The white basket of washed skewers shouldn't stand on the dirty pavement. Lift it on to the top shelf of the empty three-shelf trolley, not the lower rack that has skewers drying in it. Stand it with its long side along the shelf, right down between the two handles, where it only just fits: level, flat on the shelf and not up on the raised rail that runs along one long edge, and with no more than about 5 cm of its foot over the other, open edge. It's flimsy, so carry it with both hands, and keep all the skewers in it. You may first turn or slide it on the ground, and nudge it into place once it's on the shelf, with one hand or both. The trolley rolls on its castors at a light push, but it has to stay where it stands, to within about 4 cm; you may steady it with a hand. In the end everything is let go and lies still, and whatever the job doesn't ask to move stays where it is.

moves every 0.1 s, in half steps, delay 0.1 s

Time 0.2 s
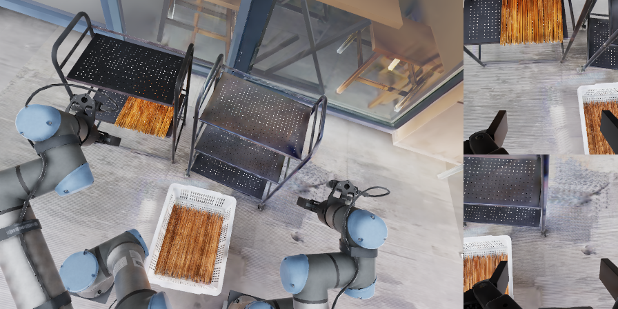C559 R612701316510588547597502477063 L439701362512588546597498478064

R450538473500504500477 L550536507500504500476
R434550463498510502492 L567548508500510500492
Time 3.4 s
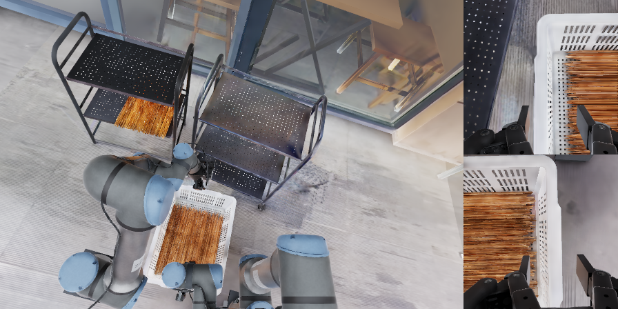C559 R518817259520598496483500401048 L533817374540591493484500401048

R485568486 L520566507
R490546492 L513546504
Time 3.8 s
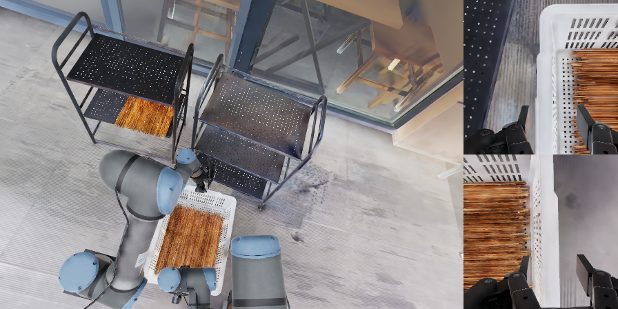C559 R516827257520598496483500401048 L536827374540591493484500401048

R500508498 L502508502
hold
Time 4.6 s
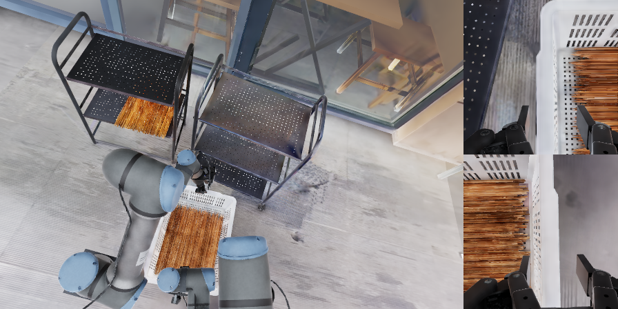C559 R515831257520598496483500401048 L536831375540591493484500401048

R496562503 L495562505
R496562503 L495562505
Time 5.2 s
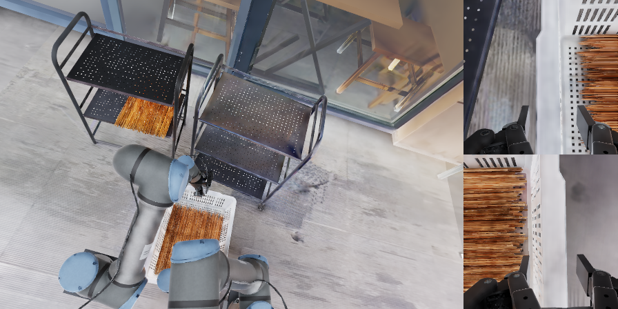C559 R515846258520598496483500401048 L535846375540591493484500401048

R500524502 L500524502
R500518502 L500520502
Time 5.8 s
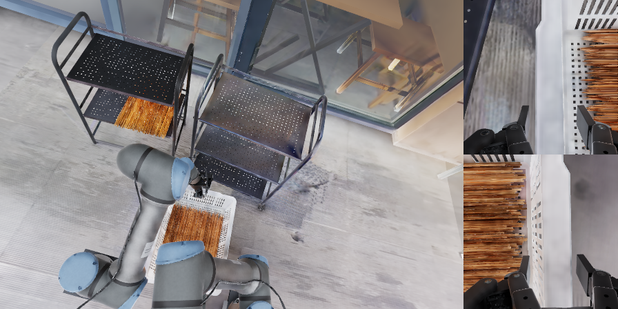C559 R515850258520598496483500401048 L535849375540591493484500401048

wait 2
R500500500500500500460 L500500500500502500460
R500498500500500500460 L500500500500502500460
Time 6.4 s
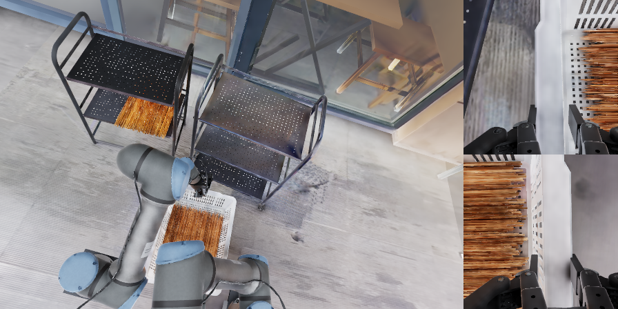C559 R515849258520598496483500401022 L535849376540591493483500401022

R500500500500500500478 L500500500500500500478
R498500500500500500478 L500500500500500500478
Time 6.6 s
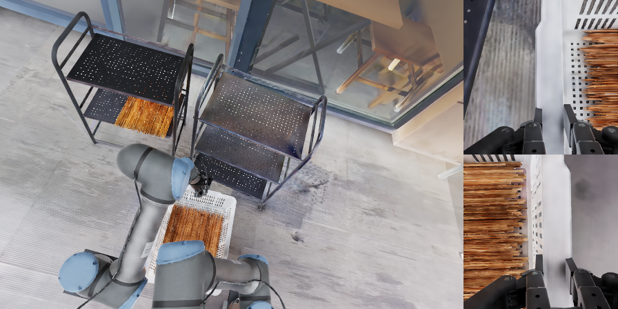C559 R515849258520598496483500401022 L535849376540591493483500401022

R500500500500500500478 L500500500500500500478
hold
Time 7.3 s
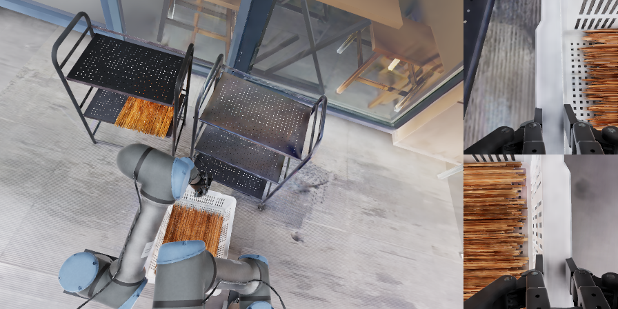C559 R514848258520598496483500401022 L535848376540591493483500401022

R514462501500492500490 L483458507500492500490
R529460503500484500490 L464456513500484500490
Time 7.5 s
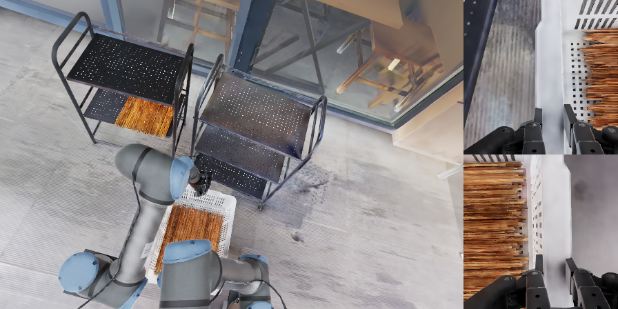C559 R516844258520598497486499401022 L533844376540591494486500401022

R536464506502478500490 L452460515500478500490
R543462510502472500490 L428458519500472500490
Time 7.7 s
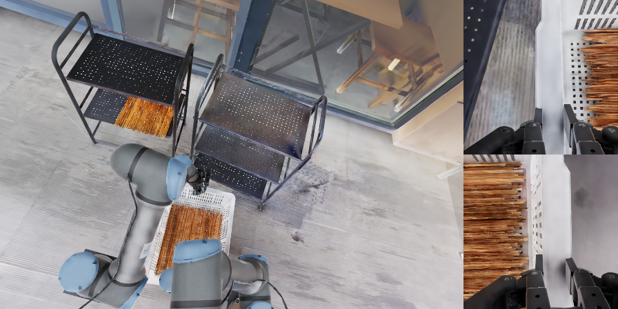C559 R519841258520598498491500400022 L529842377540591496491500400022

R539460515502470498490 L416456519500470500490
R528448521500468500490 L398444519500468500490
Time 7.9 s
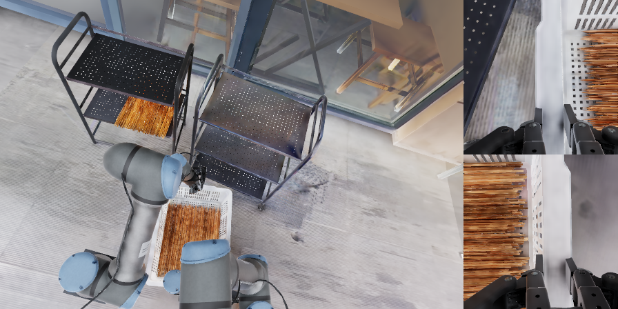C559 R522838260520598500500500400022 L522838379540591500500499400022

R521440525500468500490 L389436516502468500490
R507430529500470500490 L383428513502470500490
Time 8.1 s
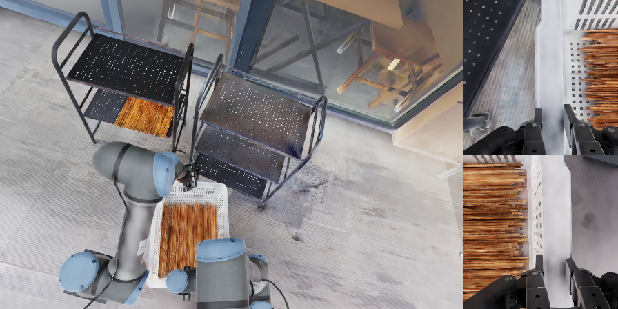C559 R524833262520598502510500401022 L512833380540591504510500401022

R499428529500472500490 L382426512500472500490
R495430529500472500490 L379428506500472500490
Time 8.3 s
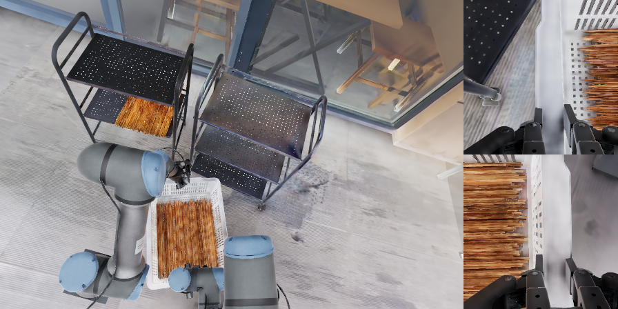C559 R525826264521598504519500402022 L502826381540591508519500402022

R497432529500470500490 L378430500500470500490
R500436531500468500490 L375432493502468500490
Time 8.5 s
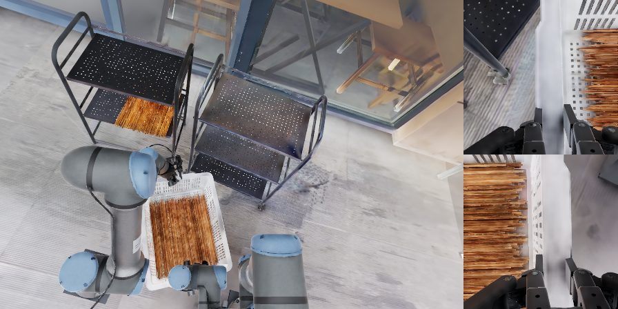C559 R525818268520598506531500405022 L488819381539591512531500405022

R502436532500468500490 L376432488500466500490
R516432544500464500490 L384428487500464500490
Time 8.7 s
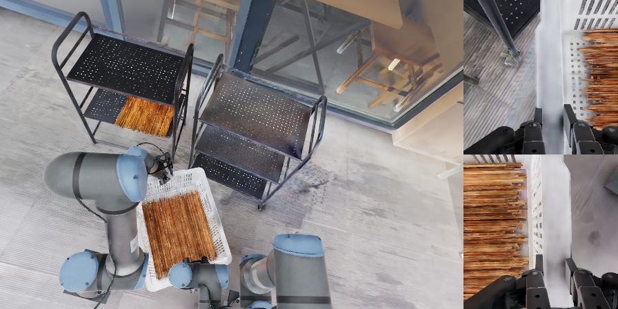C559 R525813271519598509541500409022 L477813380537591516541499409022

R532424555500462500490 L392424487500462500490
R555422567500462500490 L421420492502462500490
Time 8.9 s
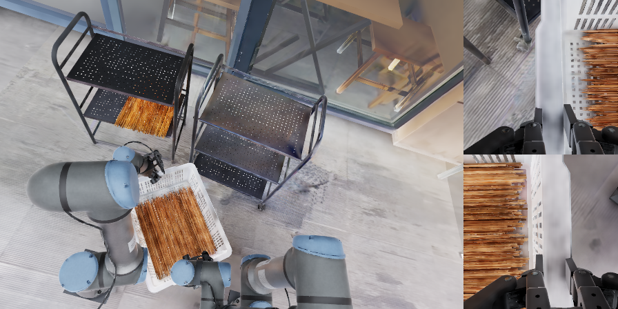C559 R528806276518598511551500414022 L467806379535591520551499414022

R568424571500466500490 L444422494502464500490
R574434562500472500490 L477430494502470500490
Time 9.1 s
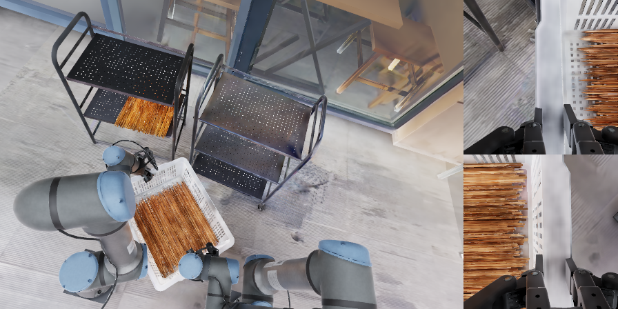C559 R533801281517598512558500419022 L464801378533591523558499419022

R569440552500476500490 L488438490500476502490
R559452536498482500490 L502450489500482502490
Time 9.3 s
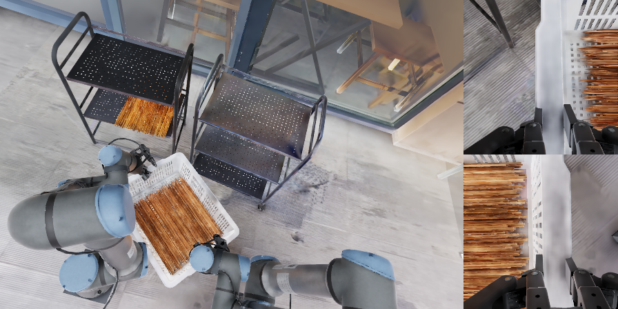C559 R540795286516598514565500424022 L463795377531591526565499424022

R550458529500484500490 L504456491500486502490
R536472518500490500490 L507470493500490500490
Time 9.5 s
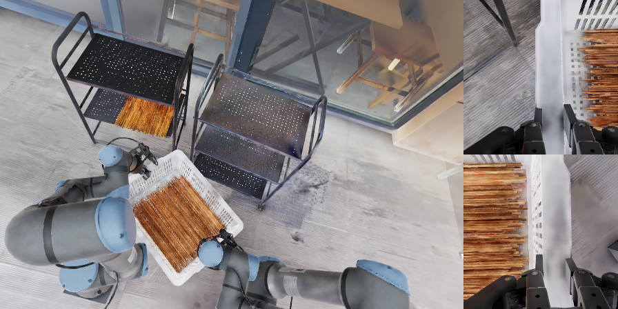C559 R545790289515598515569500428022 L463791376529592527569500427022

R525480514500492500490 L505478495500492500490
R511492506 L502490500
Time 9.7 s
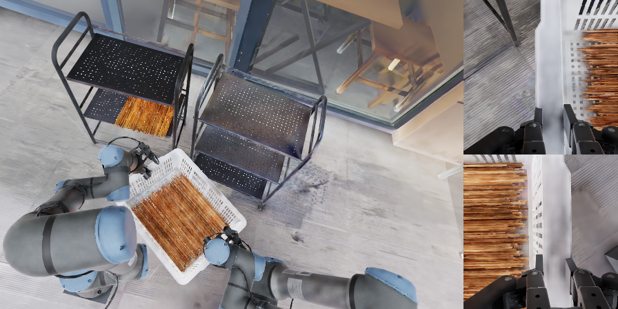C559 R547789290514598515570500429022 L464789376529592528570499429022

R505496503 L502494500
hold
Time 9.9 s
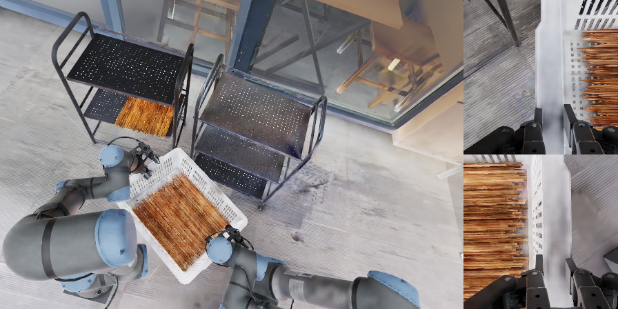C559 R548789291514598515571500429022 L464789376529592528571499429022

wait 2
R507494503 L502492500
R513488506500498500490 L504486497502496500490
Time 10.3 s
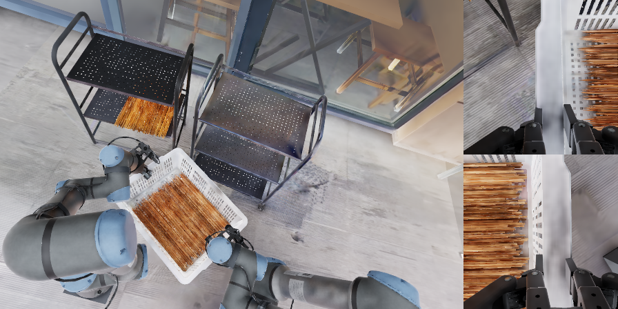C559 R548788291514598515571500429022 L464788375529592528571500429022

R531474515500494500490 L509474492502492500490
R542466519500490500490 L512466490500490500490
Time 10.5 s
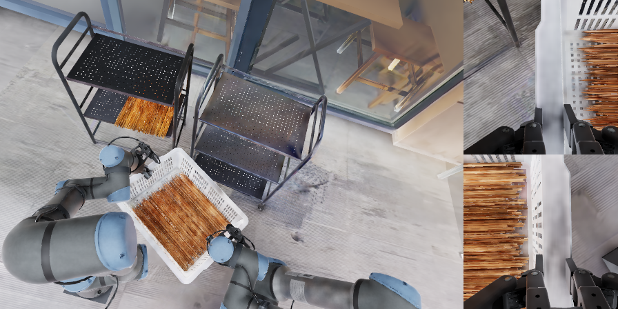C559 R550787292514598515572500430022 L464787375528591529572500431022

R558450526500486500490 L517450483500486500490
R566440528500484500490 L520440478500484500490
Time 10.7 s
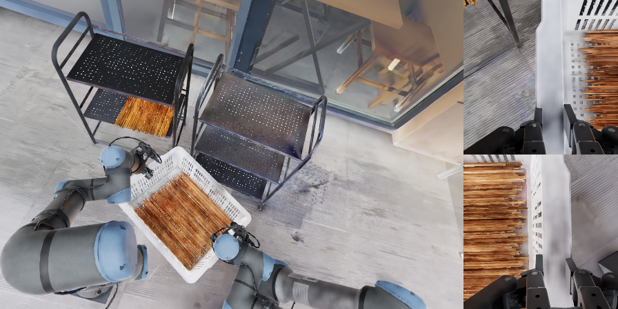C559 R555783294514598515574500433022 L466783373527592530574499433022

R581420532500480500490 L527420471502480500490
R587410533500478500490 L532410466500480500490
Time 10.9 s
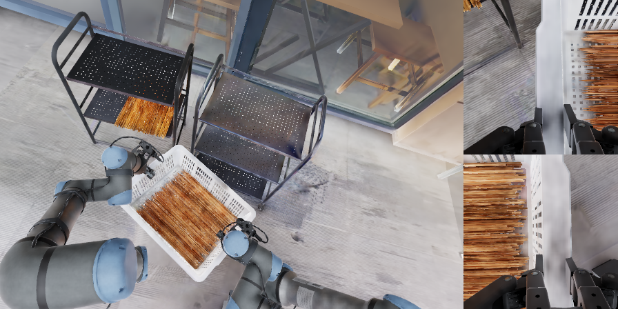C559 R563774297512598516579500439022 L469775370525591532579500439022

R591398532502478500490 L537396461500478500490
R591394530502478500490 L539392456500478500490
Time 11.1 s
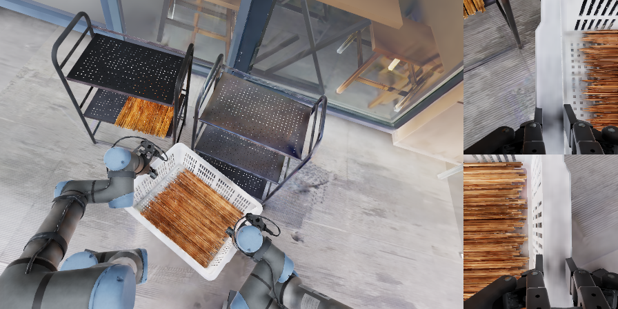C559 R572765300511598517583500445022 L472765366523591533583499445022

R588390524500480500490 L540388454500480500490
R584386525500480500490 L540386454500480502490
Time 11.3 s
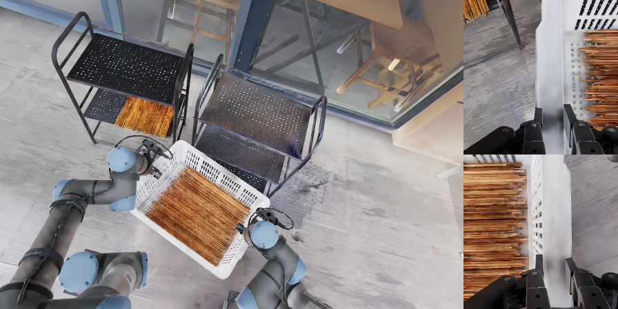C559 R580755302510598518587500451022 L476755362521591535587499450022

R579384522500482500490 L541382456500482502490
R577382522500482500490 L541380456502482502490
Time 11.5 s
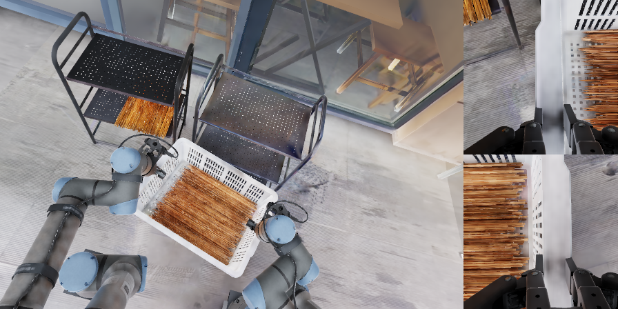C559 R587745304509598519590500456022 L480745358518592536590500456022

R573380521500484500490 L541376458502484500490
R569378520500484498490 L541374460500484500490
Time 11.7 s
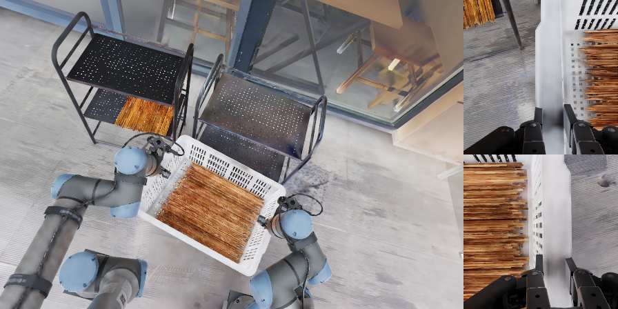C559 R593734306508598519592500460022 L484734354516591537592500460022

R562374517500486498490 L538372464500486500490
R558372518500486500490 L539370466500486500490
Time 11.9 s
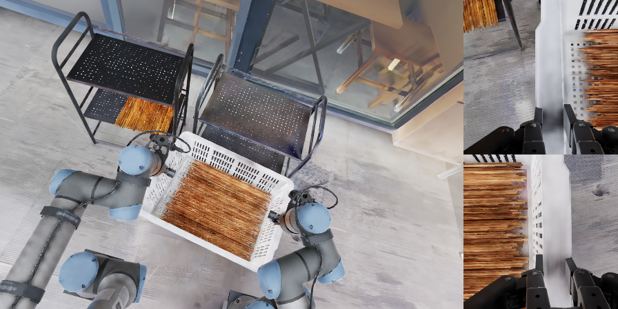C559 R599722308508598519594500465022 L487722351514591538593500464022

R548368516500490500490 L532366474502488500490
R539364515500492500490 L527362479500490500490
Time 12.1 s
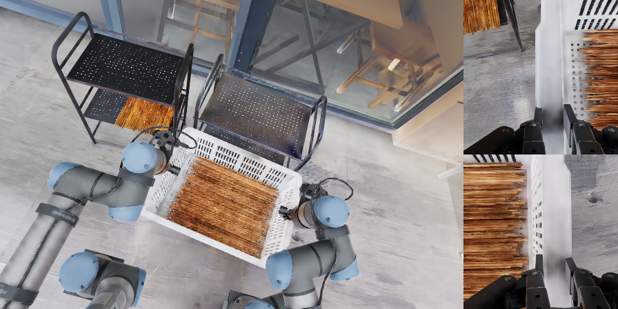C559 R602713309507598520595500467022 L490713349513591538595500467022

R524360510 L517362491
R516360509 L511360496
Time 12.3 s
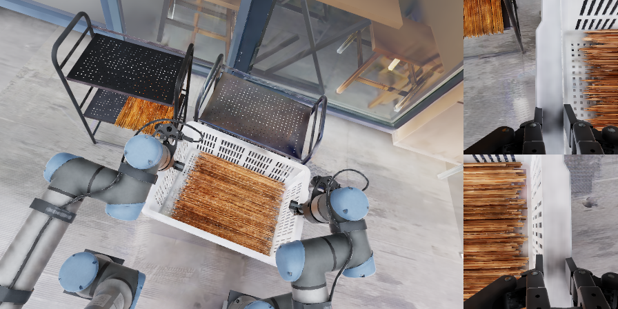C559 R605697310507598520595500469022 L492697347512591539595500469022

R514370534 L513370528
R521382559 L520380555
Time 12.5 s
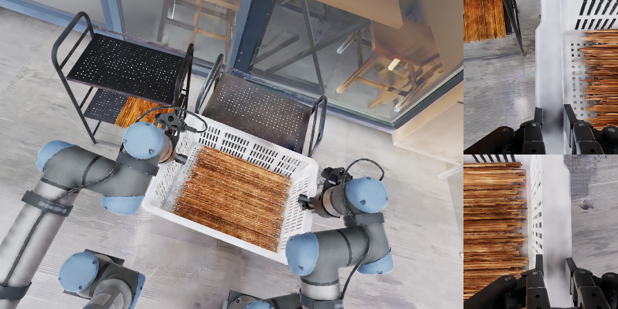C559 R606688311507598520595500469022 L492688348512591539595500469022

R532418598 L532418598
R536446617 L538448617
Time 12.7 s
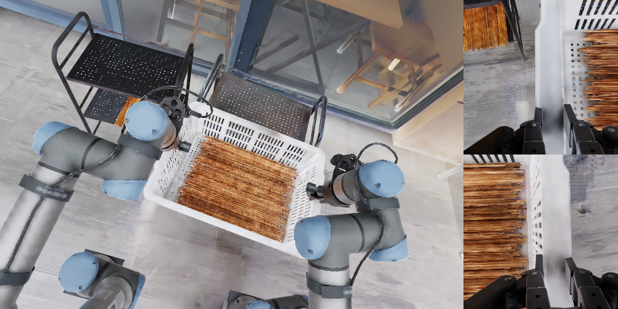C559 R609679319507598520595500469022 L495678356512591539595500469022

R541482633 L543484632
R541492637 L543492634
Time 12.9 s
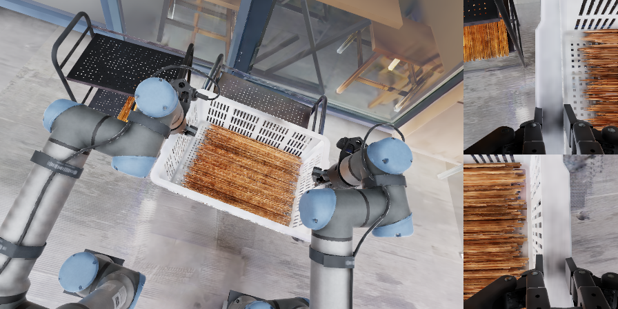C559 R613676334507598519595499469022 L499676371512591539595500470022

R541504635 L543504634
R541504635 L543504634
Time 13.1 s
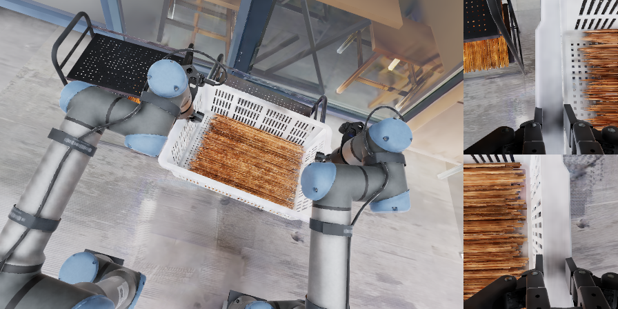C559 R617677346507598519595500469022 L503677383512591539595500470022

R540506629 L542506629
R539504625 L541504625
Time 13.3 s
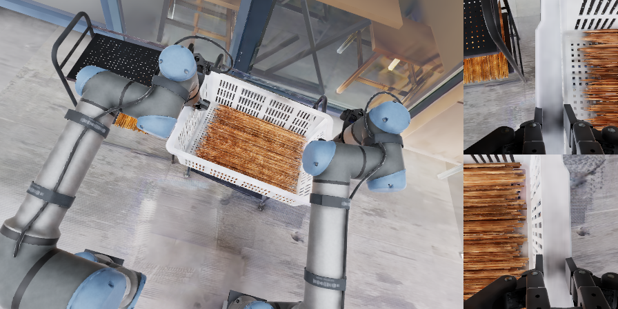C559 R620677355507598519595500469022 L506677392512591539595500470022

R535504615 L537504615
R535504612 L537504611
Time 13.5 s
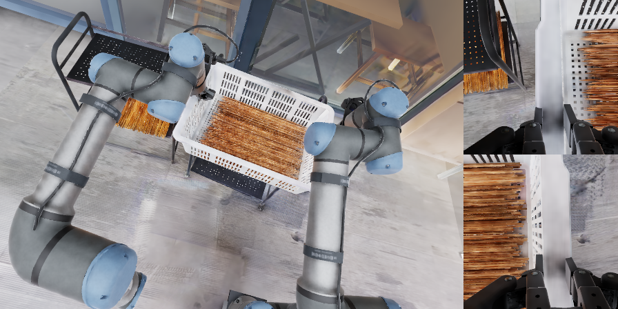C559 R624678368507598520595500469022 L510677405512591539595500470022

R531504602 L533506602
R530506598 L532506598
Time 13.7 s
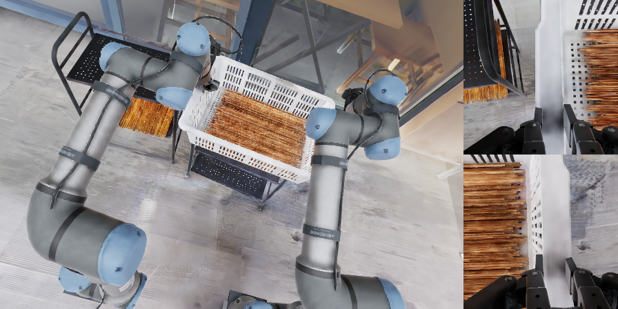C559 R627678378507598520595500469022 L513678414512591539595500470022

R526508589 L528508588
R525512583 L527510582
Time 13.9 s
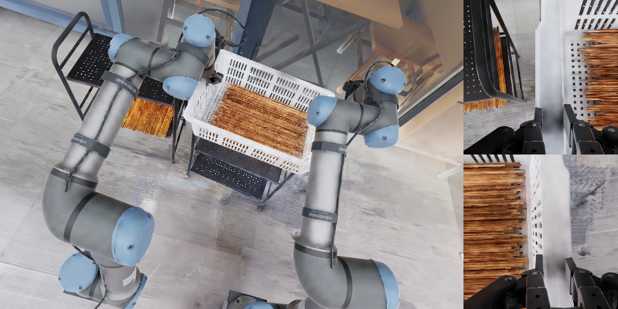C559 R630679386507598520595500469022 L516678422512591539595500470022

R522514573 L524514573
R521518567 L523518567
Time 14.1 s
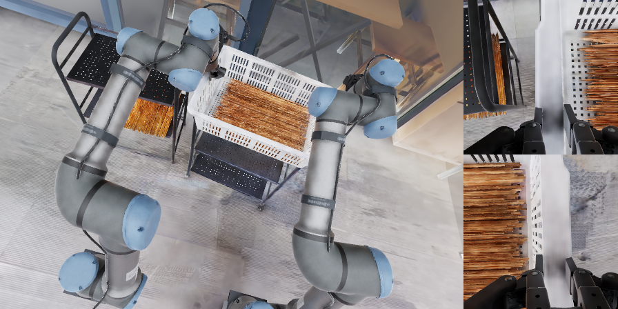C559 R631680391507598520595500469022 L517679428512591539595500470022

R517522558 L519524558
R515526550 L517526550
